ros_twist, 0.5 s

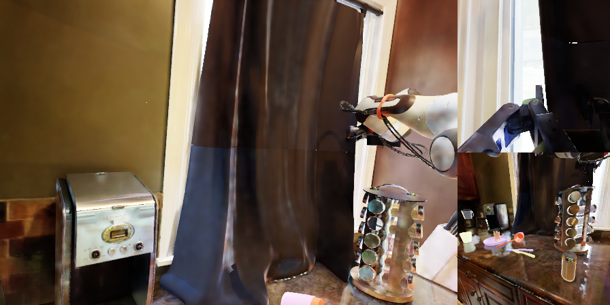R 792 -509 505, 83 -32 -46, 37 93 0, 39. Camera 55 584 517, 84 -53 -10, -52 -85 9

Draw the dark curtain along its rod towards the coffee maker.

twist: {linear: {x: 0.001, y: 0.001, z: -0.001}, angular: {x: 0.00, y: 0.01, z: 0.00}}
gripper: {position: 0.000}
